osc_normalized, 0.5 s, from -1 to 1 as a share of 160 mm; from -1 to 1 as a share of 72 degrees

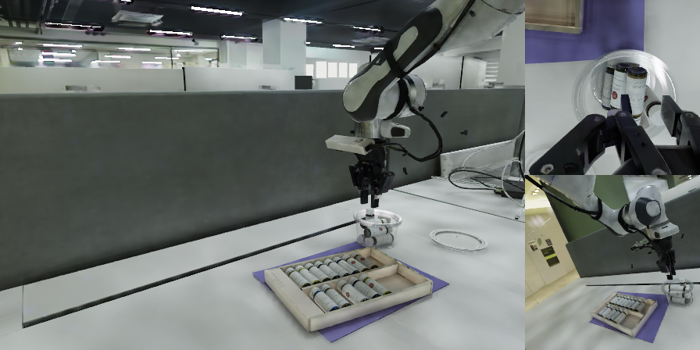R 703 -219 114, -1 -1 -100, 99 -13 -1, 30. Camera 150 503 393, 80 -55 -23, -57 -82 -2

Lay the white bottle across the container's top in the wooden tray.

[-0.002, 0.000, 0.000, 0.002, -0.003, -0.002, 0.27]
